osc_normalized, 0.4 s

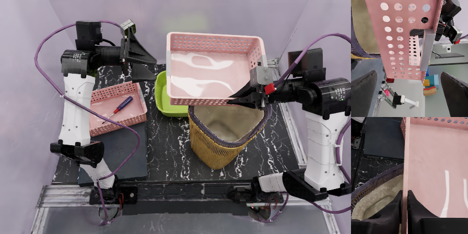R 170 -124 455, 10 95 -29, 93 1 36, 6. L 264 98 488, 4 -99 -11, -23 -12 97, 91. Camera -181 25 951, 51 1 -86, -1 -100 -2

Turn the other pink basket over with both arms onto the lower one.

[-0.004, -0.001, 0.001, 0.002, -0.005, 0.003, 1.00, 0.002, -0.145, -0.002, 0.020, -0.084, 0.002, -1.00]
